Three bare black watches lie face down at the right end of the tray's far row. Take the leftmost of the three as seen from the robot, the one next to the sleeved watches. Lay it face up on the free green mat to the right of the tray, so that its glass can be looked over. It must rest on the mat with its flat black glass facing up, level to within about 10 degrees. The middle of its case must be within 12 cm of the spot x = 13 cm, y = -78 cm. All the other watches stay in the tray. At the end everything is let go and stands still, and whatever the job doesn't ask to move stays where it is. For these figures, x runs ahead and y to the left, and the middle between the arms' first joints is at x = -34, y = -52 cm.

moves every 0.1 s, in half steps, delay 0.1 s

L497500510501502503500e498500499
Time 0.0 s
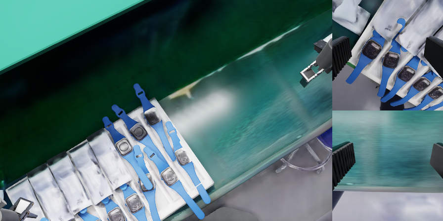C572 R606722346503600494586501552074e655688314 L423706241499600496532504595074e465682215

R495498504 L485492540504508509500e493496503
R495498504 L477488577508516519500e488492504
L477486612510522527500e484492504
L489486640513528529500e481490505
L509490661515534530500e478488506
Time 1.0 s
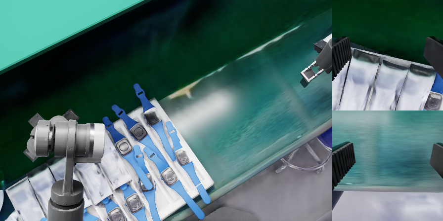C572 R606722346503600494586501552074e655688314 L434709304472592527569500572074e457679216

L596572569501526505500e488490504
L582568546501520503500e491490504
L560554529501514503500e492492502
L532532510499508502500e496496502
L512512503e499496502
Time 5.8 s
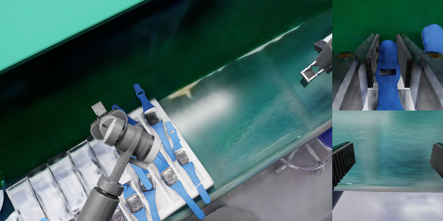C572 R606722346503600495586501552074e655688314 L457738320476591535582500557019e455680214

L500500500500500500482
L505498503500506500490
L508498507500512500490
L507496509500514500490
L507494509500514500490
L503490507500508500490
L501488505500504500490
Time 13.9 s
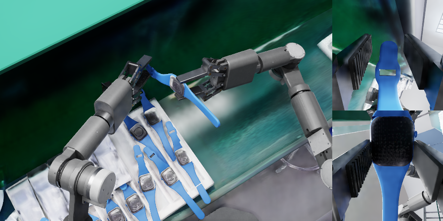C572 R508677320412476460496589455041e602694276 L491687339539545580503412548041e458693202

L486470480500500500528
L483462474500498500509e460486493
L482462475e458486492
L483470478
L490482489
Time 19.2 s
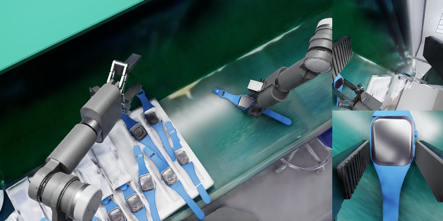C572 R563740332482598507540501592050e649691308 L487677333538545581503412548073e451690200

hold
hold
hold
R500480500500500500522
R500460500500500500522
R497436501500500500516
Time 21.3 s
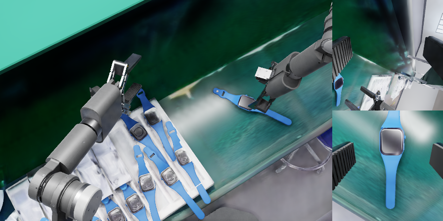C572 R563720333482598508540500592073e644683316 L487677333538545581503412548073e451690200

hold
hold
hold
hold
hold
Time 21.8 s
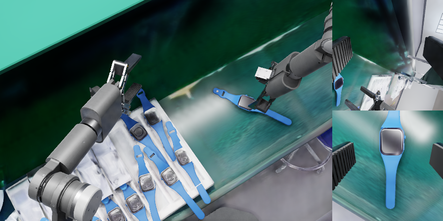C572 R563720333482598508540500592074e644683316 L487677333538545581503412548073e451690200

done
